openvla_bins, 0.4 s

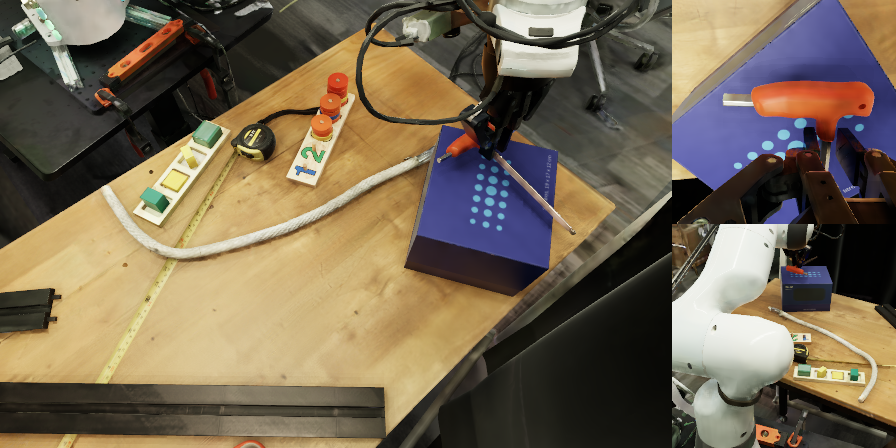R 207 -104 584, 7 55 83, 83 -50 26, 15. Camera 644, 0 -45 -89

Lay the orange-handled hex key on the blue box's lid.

128 129 129 127 129 128 1
